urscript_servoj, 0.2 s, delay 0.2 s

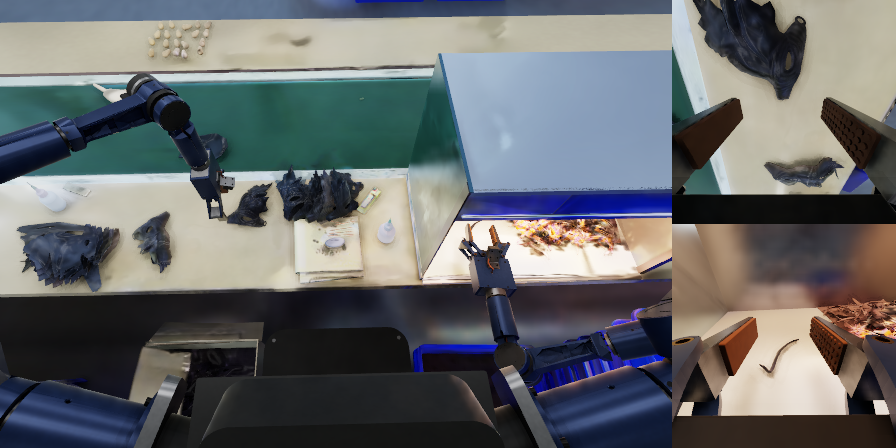R joints -74 46 -111 123 -93 -48, 408 -372 55, 98 -9 -20, -9 -100 -1, 54. L joints 2 45 -76 79 -76 -139, 484 287 70, 0 0 -100, -100 -9 0, 75. Camera 8 7 871, 46 -1 -89, -2 -100 0
servoj([-1.2889, 0.8073, -1.9325, 2.1381, -1.6274, -0.8449]) # right
rq_move(74) # right
servoj([0.0422, 0.7886, -1.3202, 1.3712, -1.3184, -2.4227]) # left
rq_move(0) # left

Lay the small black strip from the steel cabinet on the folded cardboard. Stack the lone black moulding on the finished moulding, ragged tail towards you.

servoj([-1.2620, 0.8276, -1.8516, 2.1653, -1.5828, -0.8033]) # right
rq_move(102) # right
servoj([0.0967, 0.8057, -1.3171, 1.3997, -1.2677, -2.4267]) # left
rq_move(69) # left
